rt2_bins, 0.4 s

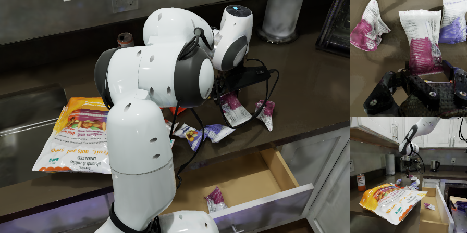R 556 -273 80, 0 1 -100, -30 95 0, 66. Camera -316 -5 1047, 64 -7 -76, -12 -99 0

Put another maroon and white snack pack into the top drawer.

0 128 128 131 129 127 127 182
